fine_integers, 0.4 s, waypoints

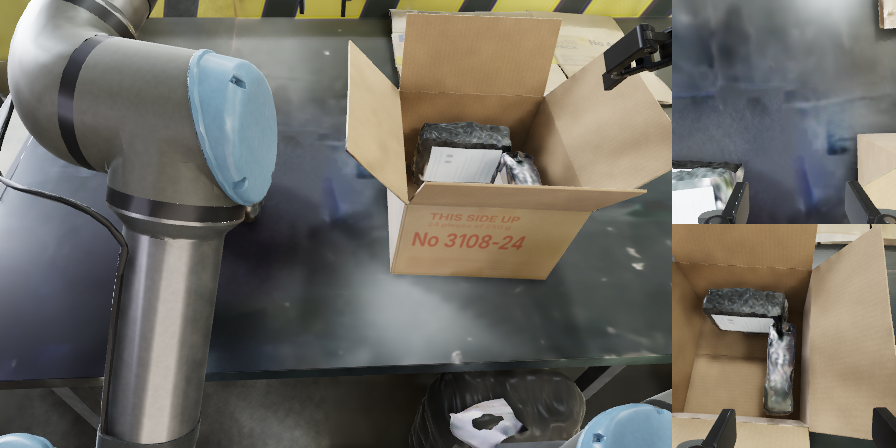R 378 -393 422, 48 -2 -88, -1 -100 2, 87. L 706 -13 350, 13 0 -99, -10 -99 -2, 66. Camera -117 18 761, 64 -5 -77, -5 -100 3
37773,-39286,42199,30252,-73,7779,8705,70641,-1295,34979,-31216,1656,-1969,6600

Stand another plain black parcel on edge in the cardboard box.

37774,-39289,42203,30251,-73,7780,8710,72279,15106,12901,-30472,1966,4626,6657
